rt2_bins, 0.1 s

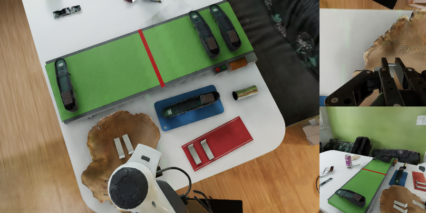R 261 222 67, 0 -1 -100, -41 91 -1, 18. Camera 298 178 854, 24 0 -97, 5 -100 1

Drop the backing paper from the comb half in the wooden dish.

0 128 128 129 128 128 128 255
